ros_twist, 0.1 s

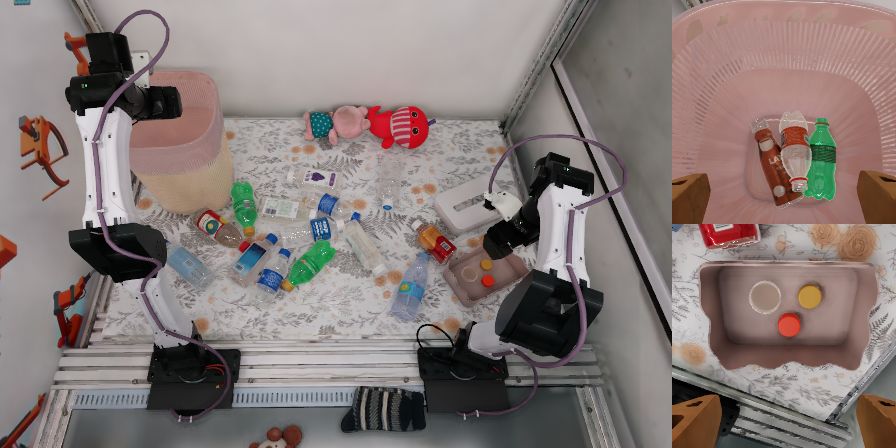R 218 -394 182, 1 0 -100, 44 -90 0, 69. L 476 379 339, 66 12 -74, 15 -99 -3, 75. Camera -167 4 958, 49 -2 -87, -1 -100 2

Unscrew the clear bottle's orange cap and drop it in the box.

right_twist: {linear: {x: 0.003, y: -0.003, z: -0.002}, angular: {x: -0.03, y: 0.00, z: -0.03}}
right_gripper: {position: 0.070}
left_twist: {linear: {x: 0.004, y: -0.011, z: -0.010}, angular: {x: -0.01, y: -0.01, z: -0.06}}
left_gripper: {position: 0.076}
